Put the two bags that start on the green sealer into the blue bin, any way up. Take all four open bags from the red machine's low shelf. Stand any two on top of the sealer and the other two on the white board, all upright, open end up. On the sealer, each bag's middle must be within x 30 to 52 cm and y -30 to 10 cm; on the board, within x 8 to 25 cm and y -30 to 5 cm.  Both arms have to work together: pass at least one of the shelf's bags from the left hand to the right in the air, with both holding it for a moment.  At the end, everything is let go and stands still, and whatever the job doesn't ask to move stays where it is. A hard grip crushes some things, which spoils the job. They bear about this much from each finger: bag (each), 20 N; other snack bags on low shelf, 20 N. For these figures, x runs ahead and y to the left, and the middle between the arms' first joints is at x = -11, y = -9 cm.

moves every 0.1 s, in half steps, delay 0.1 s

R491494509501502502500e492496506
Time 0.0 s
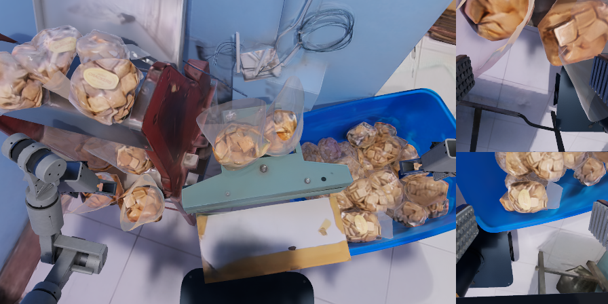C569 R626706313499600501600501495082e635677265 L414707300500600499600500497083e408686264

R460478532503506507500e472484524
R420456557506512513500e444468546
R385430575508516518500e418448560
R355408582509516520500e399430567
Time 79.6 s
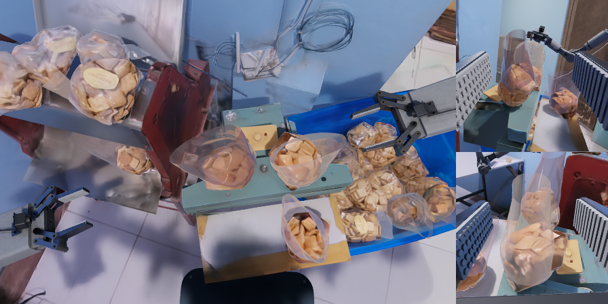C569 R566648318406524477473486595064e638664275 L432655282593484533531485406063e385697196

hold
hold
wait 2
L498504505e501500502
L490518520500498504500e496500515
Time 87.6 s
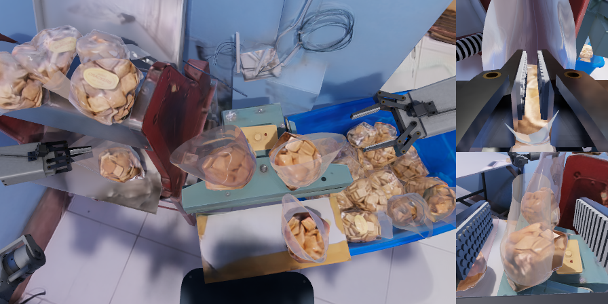C569 R566648318406524477473486595064e638664275 L406705331590530530536486408008e377684249

L498498496
L497498497
hold
hold
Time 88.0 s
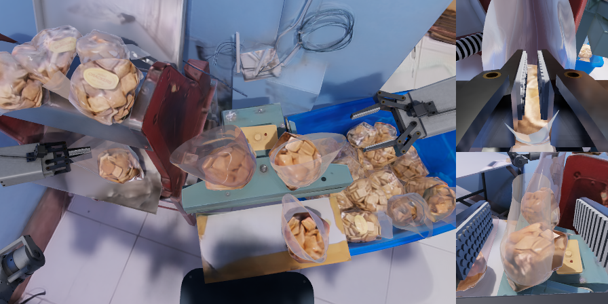C569 R566648318406524477473486595064e638664275 L406705330590530530536486408008e376684248

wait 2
L497502495e497500495
L493502481498498501500e490508474
L489504461497496503500e483516444
L491506438496496506500e477520418
L505502416494498505500e474520395
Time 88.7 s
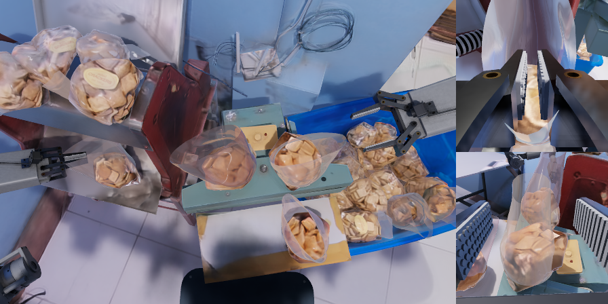C569 R566648318406524477473486595064e638664275 L404704323589532532538486409008e373686237

L524496394493504503500e471514381
L544488376491508500500e474506373
L563480365487510495500e477498370
L575474357485514492500e481488374
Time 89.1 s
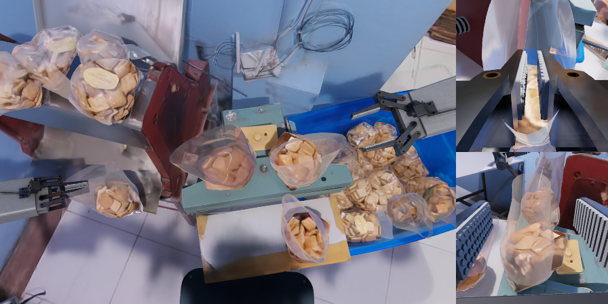C569 R566648318406524477473486595064e638664275 L413700298591533526534479408008e368688213

L578468360484516490500e485480386
L571466377483514488500e489478404
L557470403486510489500e495480427
L533482443493506494500e497488455
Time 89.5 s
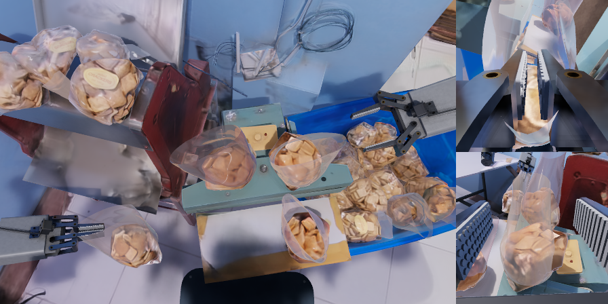C569 R566648318406524477473486595064e638664275 L429692272596526513522467408008e365684194

L511494477e499494483
hold
hold
hold
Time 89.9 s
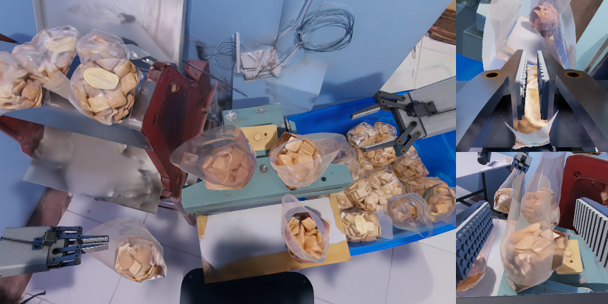C569 R566648318406524477473486595064e638664275 L431691269596526512520466408008e365683191

hold
L536462507508504494500e499502512
L617378505523516478500e493504538
L666320474531526466500e491504557
L628354454522524472500e492502545
L550442470510512489500e497500521
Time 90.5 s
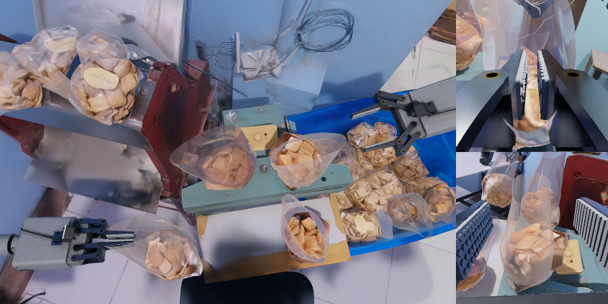C569 R566648318406524477473486595064e638664275 L458661265600504500501480402008e364684197

L506494495
hold
hold
hold
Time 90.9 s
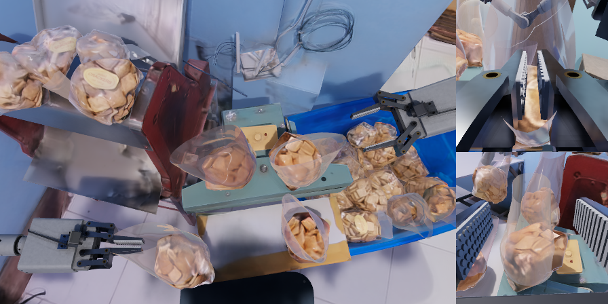C569 R566648318406524477473486595064e638664275 L459660265600504500500481402008e364684200

L512504501499502503500e500502515
L544514508498508510500e506510550
L582522515500516515500e515516594
L607524517503518521500e526514627
L616524517507518525500e535506642
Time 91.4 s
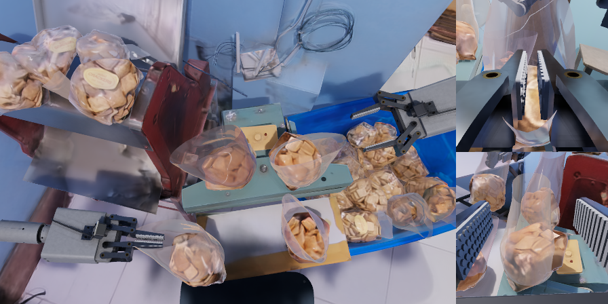C569 R566648318406524477473486595064e638664275 L471665267599513493496480402008e366686213

L615516515514516525500e541494646
L603508514516512521500e542484633
L579504510515510517500e535480603
L548500504511506510500e523484564
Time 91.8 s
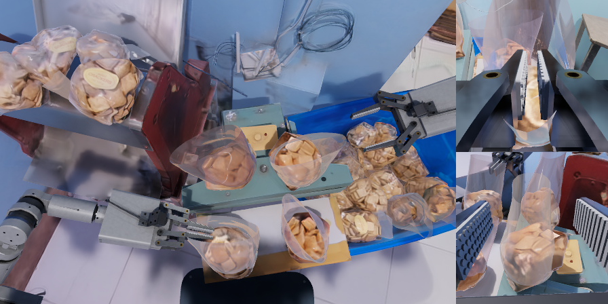C569 R566648318406524477473486595064e638664275 L496669271593533485489487401008e374685241

L518498501505502502500e508494523
hold
hold
hold
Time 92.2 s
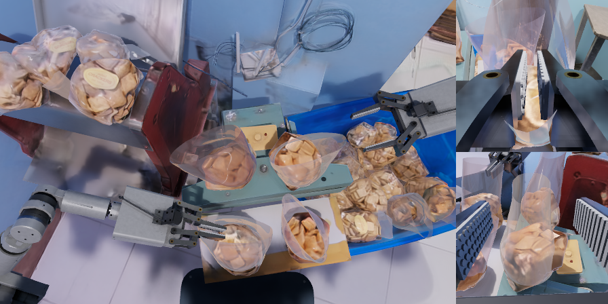C569 R566648318406524477473486595064e638664275 L498668271593534485488489401008e376684246

hold
L500514500e500504491
L500540500e501514473
L500544500e502514471
L499522498e502508486
hold
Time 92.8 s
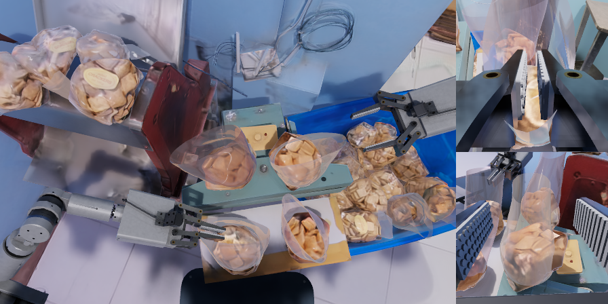C569 R566648318406524477473486595064e638664275 L498675272593535485488489401008e376685242

hold
hold
hold
L500500500500500500540
L498498501500500500540
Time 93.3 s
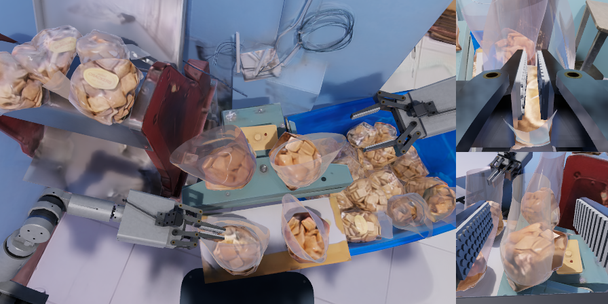C569 R566648318406524477473486595064e638664275 L498675272593534485488489401017e376685242

L488492503500500500540
L479488503500500500528
L476486505500500500515
L476486505500500500508
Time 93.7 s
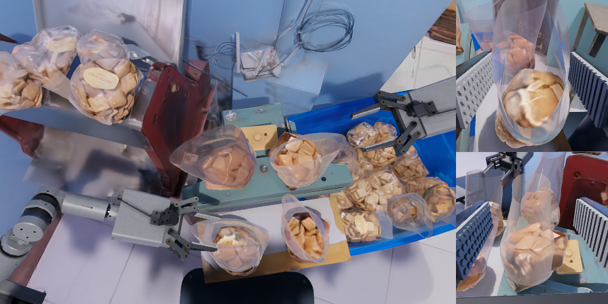C569 R566648318406524477473486595064e638664275 L494672272593534485488489401062e374684242

L477486506
L477486506
L478486504
L476486505
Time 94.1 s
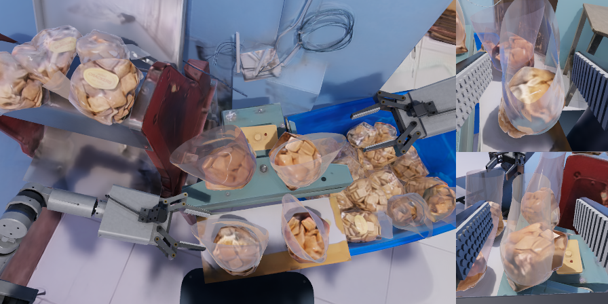C569 R566648318406524477473486595064e638664275 L490669273593534485488489401063e370682242

L477486506
L477486506
L476486505
L476486505
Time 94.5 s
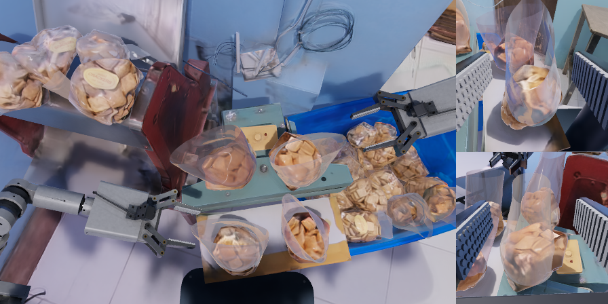C569 R566648318406524477473486595064e638664275 L485667273593534485488489401063e368680242

L477486506
L478486506
L488492503
hold
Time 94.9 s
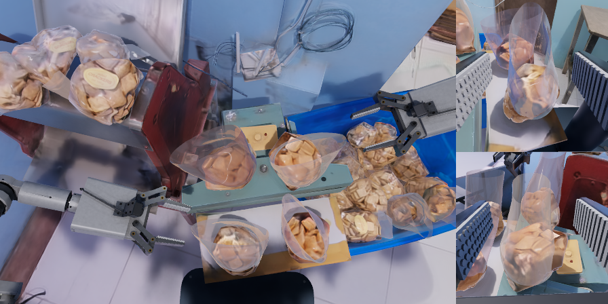C569 R566648318406524477473486595064e638664275 L480664275593533485488489401063e365678242

hold
hold
hold
hold
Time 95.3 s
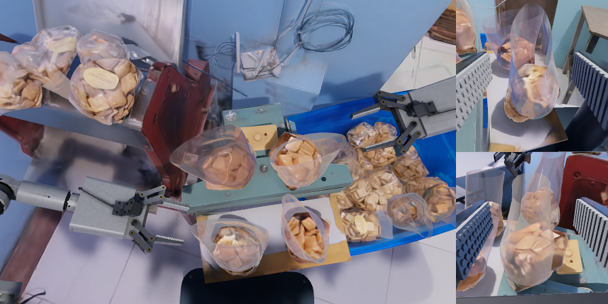C569 R566648318406524477473486595064e638664275 L480664275593534485488489401063e365678242

hold
hold
hold
hold
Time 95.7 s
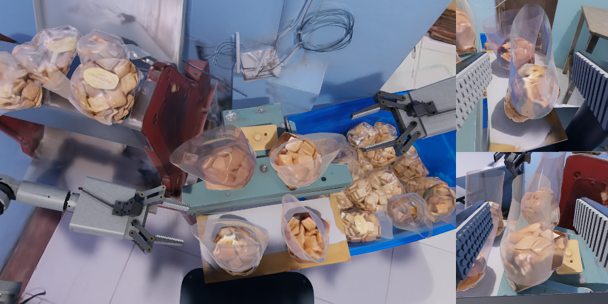C569 R566648318406524477473486595064e638664275 L480664275593534485488489401063e365678242

hold
hold
hold
hold
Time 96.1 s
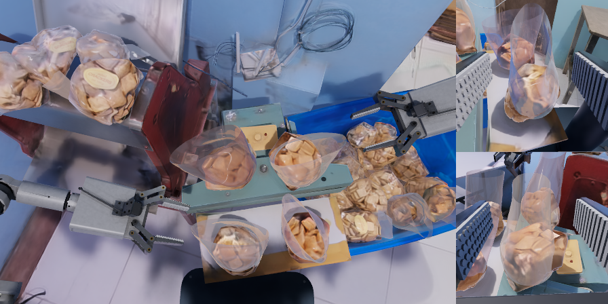C569 R566648318406524477473486595064e638664275 L480664275593534485488489401063e365678242

done
